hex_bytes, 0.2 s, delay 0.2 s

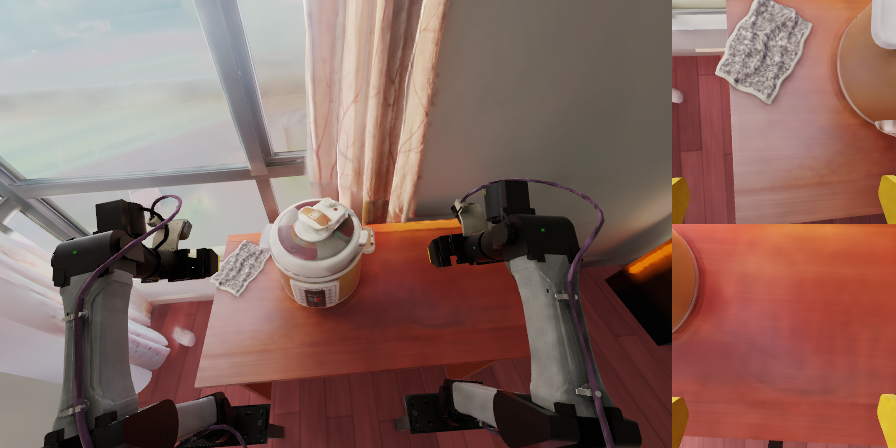R 272 521 340, -7 88 47, 99 1 13, 93. L -342 529 311, 8 89 46, 99 -11 4, 93. Camera 835, -1 77 63, 100 2 0

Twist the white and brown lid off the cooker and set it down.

8716EB81C86A8937B00D983882788C6EB81C7670DD
